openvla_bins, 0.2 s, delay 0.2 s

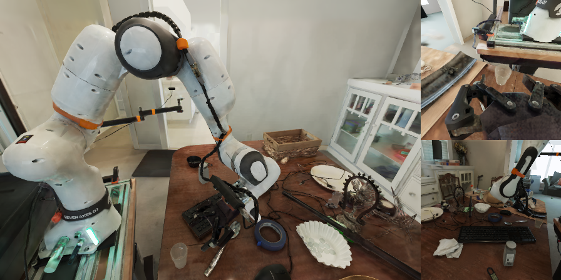R -46 304 530, -76 63 -17, -48 -38 79, 86. Camera 609, -1 -89 -45

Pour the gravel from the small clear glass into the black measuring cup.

128 128 128 128 128 128 248
